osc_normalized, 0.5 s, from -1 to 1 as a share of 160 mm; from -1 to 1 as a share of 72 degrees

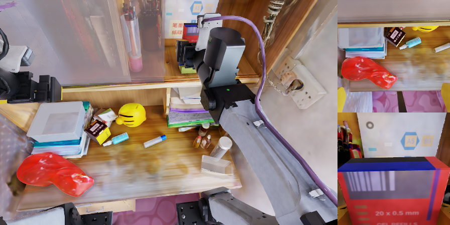R 399 -179 557, 100 1 -6, 1 -100 2, 68. L 274 254 489, 47 1 -88, 2 -100 0, 93. Camera -40 -34 807, 60 -11 -79, -11 -99 6

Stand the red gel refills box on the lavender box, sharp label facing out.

[0.189, 0.000, -0.085, -0.001, 0.008, -0.002, -0.37, 0.000, 0.000, 0.000, 0.000, 0.000, 0.000, -1.00]
